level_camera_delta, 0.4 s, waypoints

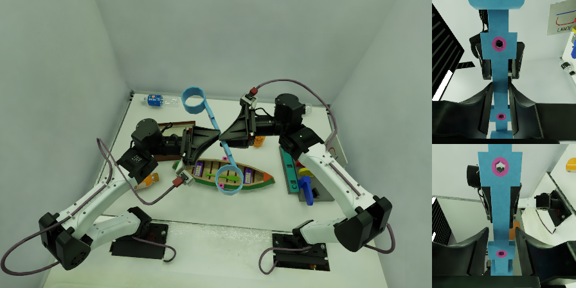R 35 533 382, -100 8 1, 8 97 21, 43. L 11 533 390, 100 -5 -6, 6 98 21, 24. Camera 944, 2 83 56, 100 -2 0

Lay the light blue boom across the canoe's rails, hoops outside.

R500500500500500500457 L500500500500500500476
